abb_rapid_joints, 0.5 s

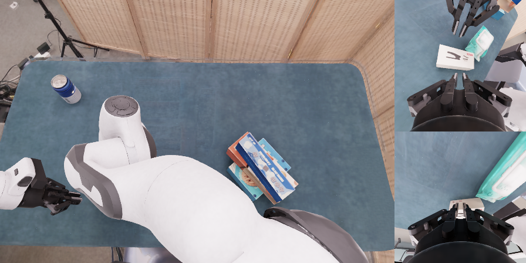R joints 32 35 17 -106 20 140 39, 395 274 93, -24 30 -92, -80 -59 2, 14. L joints -44 -45 98 -158 30 135 13, 287 370 88, 5 -54 -84, -63 -67 39, 14. Camera 262 -13 864, 35 5 -94, 13 -99 0
T_ROB_R: MoveAbsJ [32.0,34.5,17.4,-106.1,20.1,140.4,39.4], vmax, fine, tool0;
T_ROB_R: g_MoveTo 14.0;
T_ROB_L: MoveAbsJ [-44.0,-45.2,98.0,-158.3,30.5,135.0,13.1], vmax, fine, tool0;
T_ROB_L: g_MoveTo 14.3;

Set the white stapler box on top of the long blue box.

T_ROB_R: MoveAbsJ [34.1,42.0,17.6,-103.4,19.5,146.1,38.0], vmax, fine, tool0;
T_ROB_R: g_MoveTo 14.1;
T_ROB_L: MoveAbsJ [-60.8,-44.9,113.0,-155.1,33.8,144.0,10.9], vmax, fine, tool0;
T_ROB_L: g_MoveTo 14.5;
